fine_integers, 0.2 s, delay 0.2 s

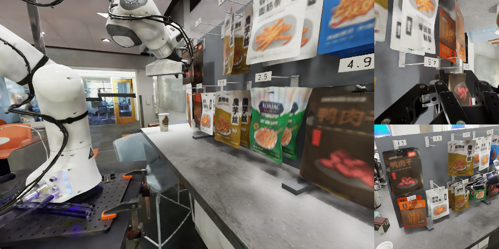R 389 186 385, 41 80 -43, -89 45 -1, 34. Camera 316 -531 291, 13 97 -19, 99 -14 -3
38921,18552,38481,-10984,17708,6791,3407

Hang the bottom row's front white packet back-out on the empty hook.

43558,18397,40169,-11297,19546,5812,3447
